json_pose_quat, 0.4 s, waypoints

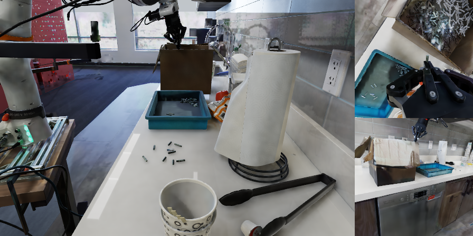R 688 186 277, 27 15 -95, 91 29 31, 5. Camera 383 -968 380, 23 89 -39, 97 -25 0
{"arm": {"position": [0.688, 0.186, 0.277], "rotation": [0.069, 0.578, 0.801, 0.141], "gripper": 0.005}}

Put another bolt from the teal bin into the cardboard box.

{"arm": {"position": [0.711, 0.273, 0.319], "rotation": [0.095, 0.602, 0.773, 0.177], "gripper": 0.000}}
